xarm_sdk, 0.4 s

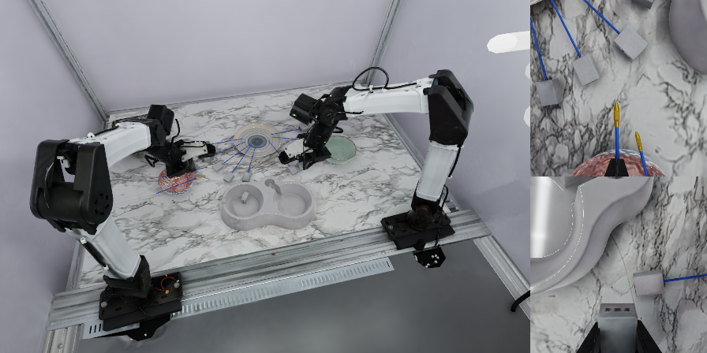R 251 -125 82, 2 23 -97, 98 17 6, 23. L 319 221 89, 16 -39 -91, -98 1 -18, 1. Camera -263 151 768, 58 -16 -80, -27 -96 0
right.set_servo_cartesian([251.1, -124.7, 82.2, 176.3, -13.1, 100.4])
right.set_gripper_position(208)
left.set_servo_cartesian([318.9, 221.4, 88.5, -169.0, -22.6, -95.1])
left.set_gripper_position(10)

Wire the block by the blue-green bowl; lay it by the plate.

right.set_servo_cartesian([246.9, -88.6, 89.7, 188.4, -14.5, 76.4])
right.set_gripper_position(83)
left.set_servo_cartesian([336.6, 168.9, 97.8, -152.1, -21.8, -118.7])
left.set_gripper_position(0)
